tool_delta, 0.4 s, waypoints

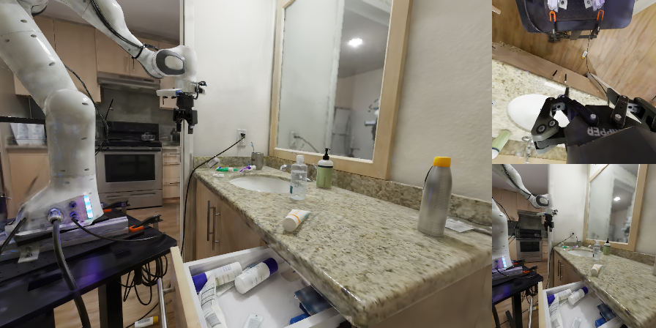R -274 6 954, -6 100 8, -75 -9 65, 88. Camera 229, 1 14 99, 100 -4 0

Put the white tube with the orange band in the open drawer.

R412324501502501487500
